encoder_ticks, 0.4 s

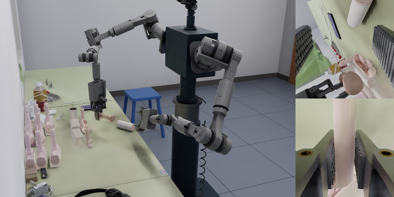R joints -22 79 31 -78 68 92 -57, 466 -114 116, 0 -1 -100, 80 60 -1, 15. L joints 63 68 -18 -111 -17 10 93, 285 16 127, 7 -93 -37, 31 37 -88, 56. Torso joints 102. Base. Camera 773 1596 846, -30 -89 -34, -95 32 0
1796,2945,2404,1166,2823,3093,1405,15,2761,2819,1848,786,1849,2164,3106,56,102,0,0,2048

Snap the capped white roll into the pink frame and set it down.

1799,2960,2409,1159,2817,3107,1329,9,2805,2800,1834,833,1821,2031,3106,58,102,0,0,2048
